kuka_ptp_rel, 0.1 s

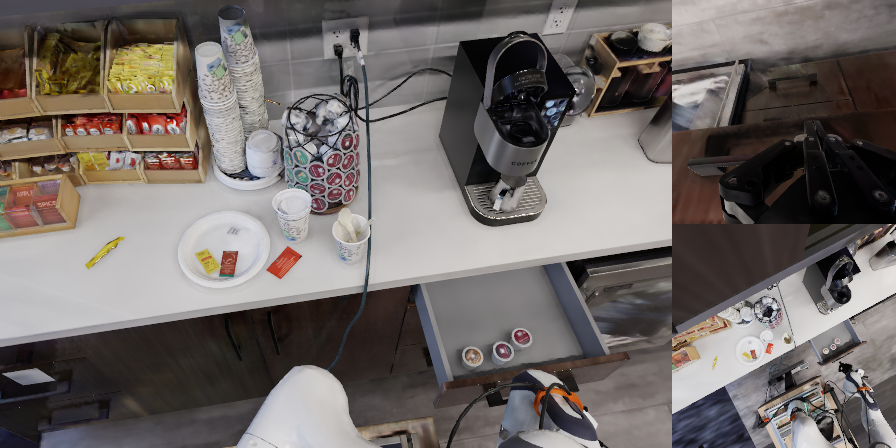R joints -125 59 35 -124 10 175 -107, 112 -515 -122, 49 -7 -87, 13 99 0, 0. Camera -147 -64 1078, 58 -6 -81, -12 -99 -1

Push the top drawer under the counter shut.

; hold
